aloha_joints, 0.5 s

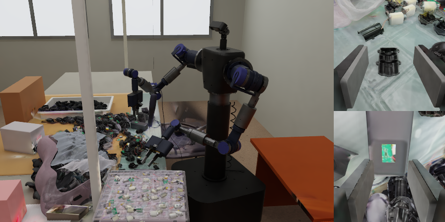R joints 130 -66 -95 -96 32 131 -106, 451 -344 114, 1 0 -100, 74 67 1, 29. L joints 69 94 -43 -78 46 95 -90, 549 266 48, 74 45 -50, 52 -85 2, 41. Camera 940 1675 892, -32 -88 -34, -94 34 0
[1.196, 1.633, -0.744, -1.356, 0.801, 1.662, -1.574, 0.46, 2.272, -1.157, -1.662, -1.669, 0.563, 2.295, -1.846, 0.32]

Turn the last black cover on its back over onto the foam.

[1.198, 1.619, -0.746, -1.290, 0.790, 1.602, -1.622, 0.47, 2.267, -1.156, -1.660, -1.663, 0.566, 2.291, -1.849, 0.32]
